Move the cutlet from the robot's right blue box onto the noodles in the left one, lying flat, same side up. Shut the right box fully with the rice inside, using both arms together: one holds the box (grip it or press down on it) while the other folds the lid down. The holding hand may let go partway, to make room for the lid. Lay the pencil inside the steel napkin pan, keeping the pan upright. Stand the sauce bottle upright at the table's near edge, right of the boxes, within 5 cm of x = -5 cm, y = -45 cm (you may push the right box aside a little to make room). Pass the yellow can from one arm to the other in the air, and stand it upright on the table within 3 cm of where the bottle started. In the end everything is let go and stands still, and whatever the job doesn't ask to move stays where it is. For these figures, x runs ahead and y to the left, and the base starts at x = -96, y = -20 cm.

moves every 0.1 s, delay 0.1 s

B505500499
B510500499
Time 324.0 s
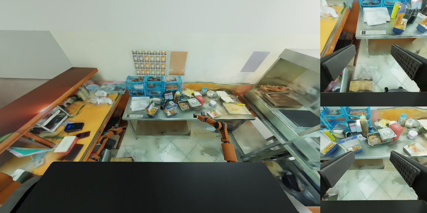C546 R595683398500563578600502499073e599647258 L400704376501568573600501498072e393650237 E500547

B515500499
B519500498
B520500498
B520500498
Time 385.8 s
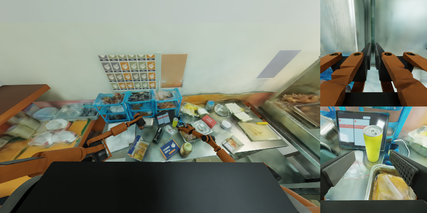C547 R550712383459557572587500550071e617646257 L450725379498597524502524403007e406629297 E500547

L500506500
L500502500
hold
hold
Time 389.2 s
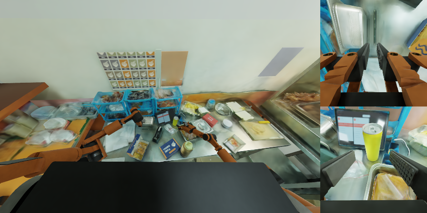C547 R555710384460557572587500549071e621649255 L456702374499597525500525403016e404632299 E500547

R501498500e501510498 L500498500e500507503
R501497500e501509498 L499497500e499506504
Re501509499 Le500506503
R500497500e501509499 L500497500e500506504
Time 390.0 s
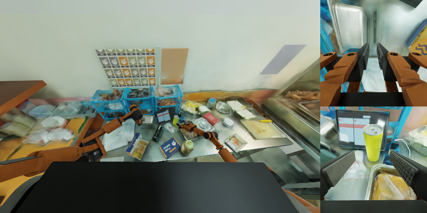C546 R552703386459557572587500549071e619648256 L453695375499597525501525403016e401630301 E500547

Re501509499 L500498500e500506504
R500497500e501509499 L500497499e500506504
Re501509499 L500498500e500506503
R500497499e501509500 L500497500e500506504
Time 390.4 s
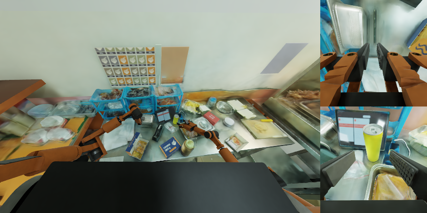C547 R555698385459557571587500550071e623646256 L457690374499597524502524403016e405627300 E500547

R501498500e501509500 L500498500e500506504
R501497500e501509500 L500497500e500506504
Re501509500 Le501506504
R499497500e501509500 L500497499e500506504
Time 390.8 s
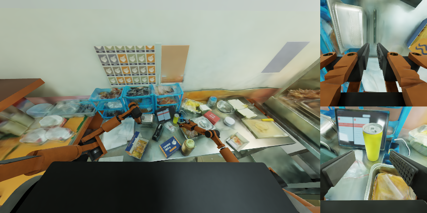C546 R551698386460557572587500549071e617649256 L452690377499597525500525403016e399629305 E500547

Re501509501 Le500506504
R500497500e502509501 L500497500e500506504
R501498500e501509500 Le501506504
R500497500e501509500 L500497500e500506504
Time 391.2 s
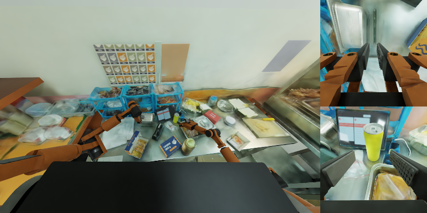C546 R554691383459557571587500550071e622645253 L456683372499597524502524403016e404625300 E500547

Re501509501 Le500506504
R500497500e501509501 L500497500e500506504
Re501509501 Le501506504
R500497500e501509501 L499498500e500505504
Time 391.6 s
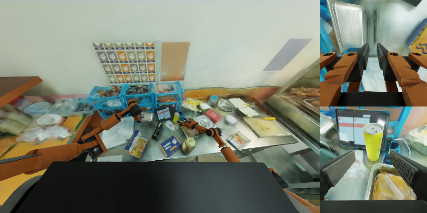C547 R554691384461557572588500548071e620647254 L455682376499597525500524403016e402626306 E500547

Re501509501 L500498500e501506504
R501497500e502509501 L500497499e501505504
Re501509501 Le501506504
R500497500e501509502 L500497500e501505505
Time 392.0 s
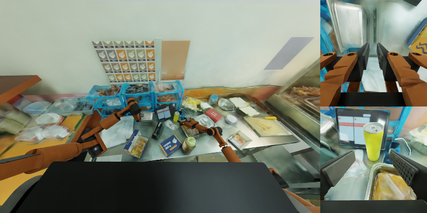C547 R557689378459557571587500550071e626648250 L458680368499597524502525403016e407626298 E500547

Re501509502 L500498501e501505504
R500497500e501509502 L500497500e501505505
Re501509502 L500498500e501505504
R500497500e501509502 L500497499e501505504
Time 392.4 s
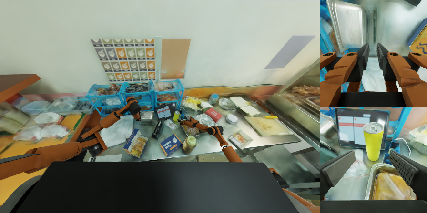C547 R554683387459557571587500549071e622645259 L455675377499597525501525403016e403622308 E500547

R500498500e501509502 Le501505504
R500497499e501508502 L500498500e501505505
R500498500e501509502 Le502505504
R500497500e501508503 L500497500e501505505
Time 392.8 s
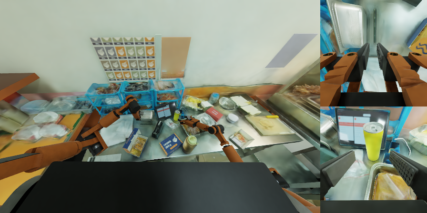C547 R551682384459557571586500551071e621647257 L452674373498597524502525403016e401624305 E500547

R500498500e501509503 L500498500e501505504
R500497500e501508503 L500497500e501505505
Re501509503 L500498500e502505504
R500497500e501508503 L500497499e502504505
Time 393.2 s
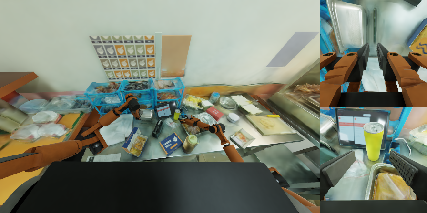C547 R550679380460557571587500549071e618647253 L451671371499597524501524403016e400623304 E500547

R500498500e501508503 L500498500e501504504
R500497500e501508503 L500497500e502504505
R500498500e501509503 L500498500e502505504
R500497499e501509503 L500497500e502504505
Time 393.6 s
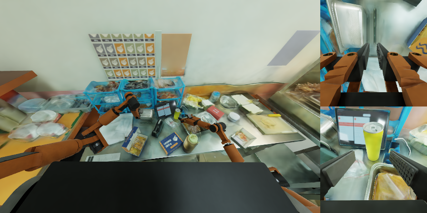C547 R553677382460557572588500548071e620648255 L453669374499597524500524403016e402622308 E500547

Re501509503 L500498500e501504505
R500497500e501508504 L500497500e502504505
Re500506503 L500498500e502503503
R500497500e500504503 L500497500e501501503
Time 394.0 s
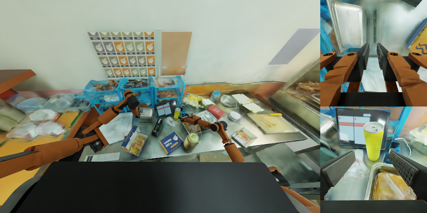C546 R547673386460557572588500548071e614646259 L448664377499597524500524403016e397619313 E500547

R500497500e501505503 L500497500e501502504
R500498500e501506503 L500498500e501502504
Re500505502 Le501503502
Re500503501 Le501501502
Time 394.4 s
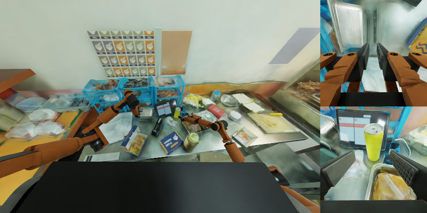C546 R547670386460557572588500548071e614645260 L448662378499597525500525403016e397619314 E500547

R500498500e501503502 Le501501503
Re501504502 Le501502503
Re501505502 Le501503503
Re501506503 Le501503503
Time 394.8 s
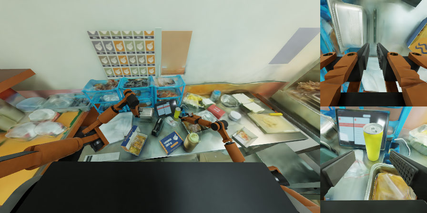C546 R547670386460557572588500548071e614645260 L448662377499597524500524403016e397619314 E500547

Re500505501 Le501503502
Re500503501 Le501501502
Re501504502 Le501501503
Re501505503 Le501502503
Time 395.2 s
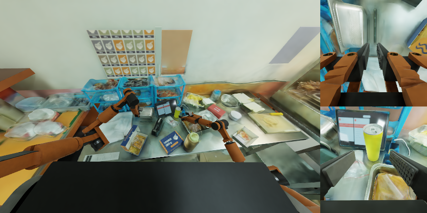C547 R552670384459557571587500550071e621646260 L453662374499597525502525403016e403619310 E500547

Re501506503 Le501503503
Re500505501 Le501503502
Re500503501 Le501501502
Re501503502 Le500501503
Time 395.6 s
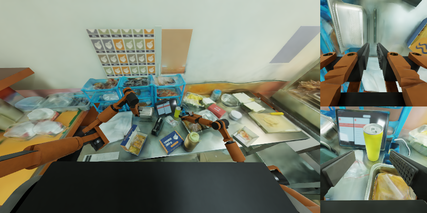C547 R552669384459557571587500550071e621646261 L453660374499597525502525403016e404618311 E500547

Re501504502 Le501502503
Re501505502 Le501502503
Re501505502 Le500502503
Re500503501 Le500501501
Re500500500 Le501500500
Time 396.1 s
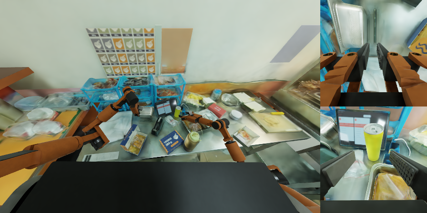C547 R551664382460557572587500549071e618642258 L451656373499597525500525403016e402615311 E500547

Re500500500 Le501499501
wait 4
L508510501
L516520503499499500500
L522526504498499500500
L524528505
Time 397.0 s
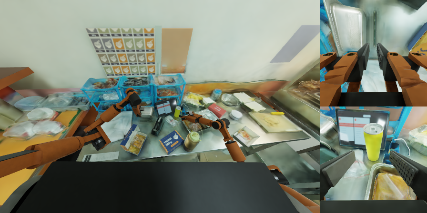C547 R551664382460557572587500549071e618642258 L455660374499597523501523403016e404615311 E500547

L524529505498499499500
L523530505
L516528505
L509527505
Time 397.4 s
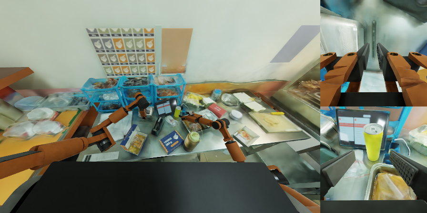C547 R551664382460557572587500549071e618642258 L465673376499598521502521402016e411616310 E500547

L503524505
L501520504
L500516504e499499502
L500514503e499498502
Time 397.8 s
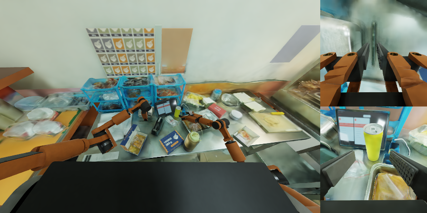C547 R551664382460557572587500549071e618642258 L467682378499598521503521402016e413617308 E500547

L500512503
L500510503
L500505501
hold
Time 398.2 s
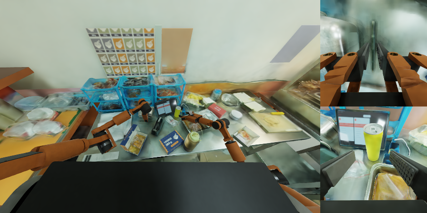C547 R551664382460557572587500549071e618642258 L467687379499598521503521402016e413617308 E500547

hold
hold
L500503500
L500504500
L500504500
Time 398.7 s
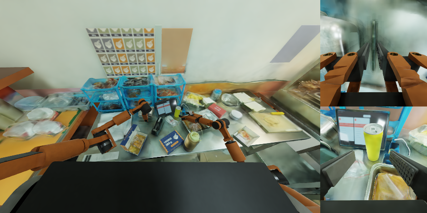C547 R551664382460557572587500549071e618642258 L467687379499598521503521402017e413617308 E500547

L500504500
L500504500499500500500
L500505500
L500500500
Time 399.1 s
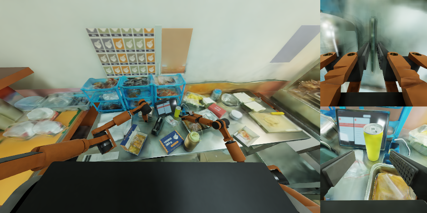C547 R551664382460557572587500549071e618642258 L466689379499598521502521402017e413617308 E500547

L500500500
hold
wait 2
L500501500500500500483
L500501500500500500483
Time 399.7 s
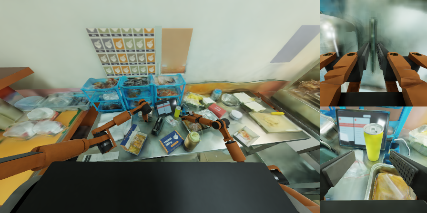C547 R551664382460557572587500549071e618642258 L466689379499598521502521402013e413617308 E500547

L500500500500500500492
L500500500500500500494
L500501500500500500494
L500501500500500500494
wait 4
L498496489498501500494
L496492479496501500494
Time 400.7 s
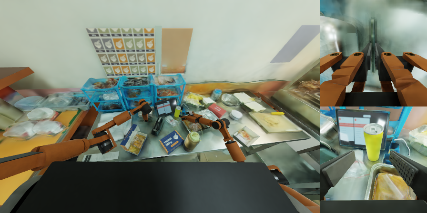C547 R551664382460557572587500549071e618642258 L467688379500598520502520402006e413617308 E500547

L496493474494501500494
L495495473494501500494
L495497473493502500494
L495500473493502500494
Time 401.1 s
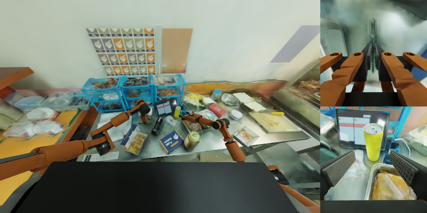C547 R551664382460557572587500549071e618642258 L465685368500599512500512401006e410620307 E500547

L495501476494502500494
L496502478494502500494
L497501483495501500494
L497502485496501500494
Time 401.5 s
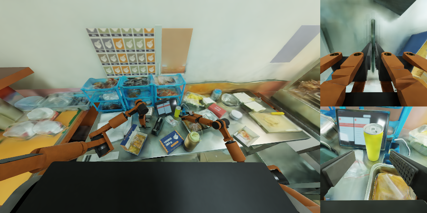C547 R551664382460557572587500549071e618642258 L463686358500600503498503400006e409621305 E500547

L499505489
L500507492
L500507495
L500506496
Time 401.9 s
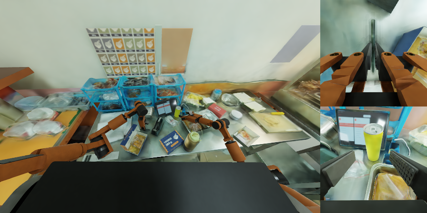C547 R551664382460557572587500549071e618642258 L462687354500600500497500400006e408623303 E500547

L500504498
hold
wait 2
L501500500500500500518
L501500500500500500518
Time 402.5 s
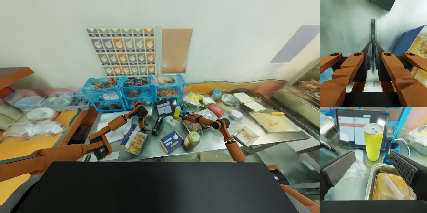C547 R551664382460557572587500549071e618642258 L462688353500600500497500400007e407624303 E500547

L500500500500500500516
hold
hold
hold
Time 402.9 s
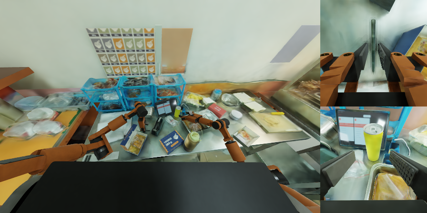C547 R551664382460557572587500549071e618642258 L462688353500600500497500400022e408623303 E500547

hold
L499490503
L499479506498500500500
L498474510
L498474512498500500500
L489469526502501493500
